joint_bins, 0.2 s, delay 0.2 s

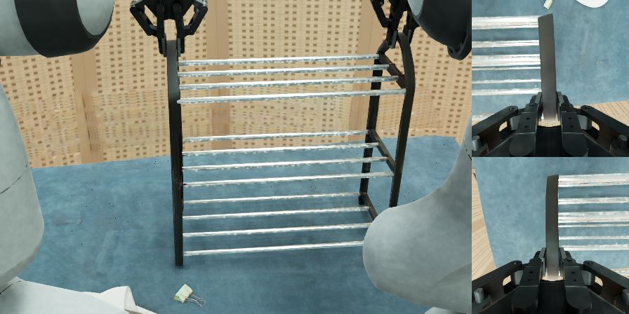R joints -29 -18 12 -119 5 111 125, 490 -374 436, 16 -3 -99, 15 99 0, 16. L joints -27 -2 4 -104 3 111 120, 547 27 431, 17 -2 -99, 15 99 1, 18. Camera -424 119 779, 84 -18 -51, -21 -98 0

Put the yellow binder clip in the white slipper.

128 128 128 128 129 128 127 184 127 128 129 129 128 127 127 185
